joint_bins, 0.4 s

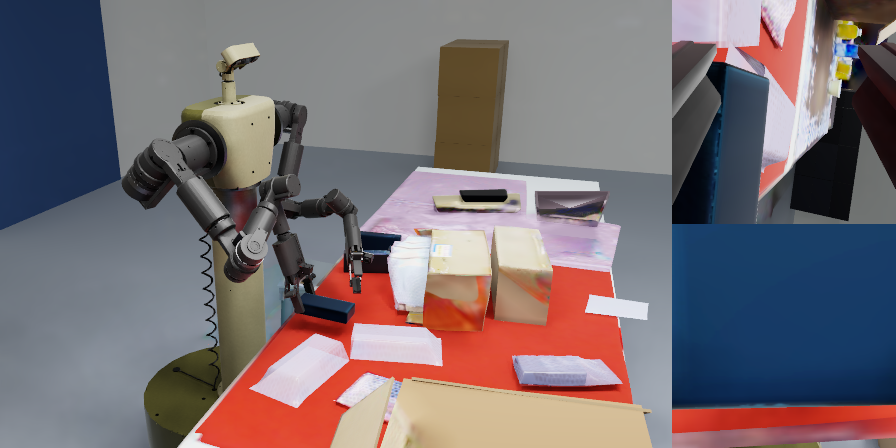R joints -44 81 24 -118 31 120 79, 316 -187 64, 33 -4 -94, -2 -100 4, 72. L joints -85 -113 126 -99 -27 49 -42, 439 -108 122, 38 -88 -27, 12 -24 96, 47. Camera 949 -1675 896, -32 88 -34, 94 34 0

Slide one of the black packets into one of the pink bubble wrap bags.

172 106 58 126 156 76 205 101 54 122 173 229 167 79 26 162
